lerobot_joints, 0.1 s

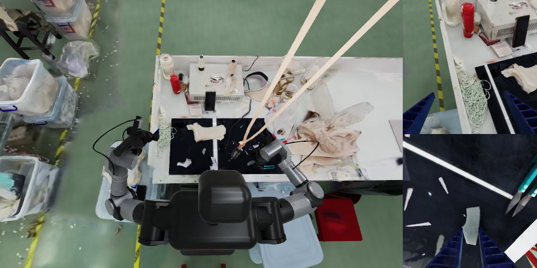R joints -21 -63 24 -107 -68 84 5, 290 -312 15, -1 5 -100, -89 -45 -1, 25. L joints -14 47 29 -131 59 87 83, 439 323 280, 78 -21 -59, -25 -97 1, 103. Camera 65 49 1215, 34 -2 -94, -1 -100 1
{"right_j1.pos": -21.5, "right_j2.pos": -63.5, "right_j3.pos": 24.4, "right_j4.pos": -106.9, "right_j5.pos": -67.6, "right_j6.pos": 84.3, "right_j7.pos": 5.1, "right_grip.pos": 24, "left_j1.pos": -13.5, "left_j2.pos": 46.7, "left_j3.pos": 28.9, "left_j4.pos": -130.6, "left_j5.pos": 58.6, "left_j6.pos": 87.3, "left_j7.pos": 83.1, "left_grip.pos": 100}

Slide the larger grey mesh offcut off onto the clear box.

{"right_j1.pos": -17.1, "right_j2.pos": -65.4, "right_j3.pos": 23.5, "right_j4.pos": -114.3, "right_j5.pos": -66.7, "right_j6.pos": 83.8, "right_j7.pos": 9.4, "right_grip.pos": 16, "left_j1.pos": -13.5, "left_j2.pos": 46.7, "left_j3.pos": 28.9, "left_j4.pos": -130.6, "left_j5.pos": 58.6, "left_j6.pos": 87.3, "left_j7.pos": 83.1, "left_grip.pos": 100}
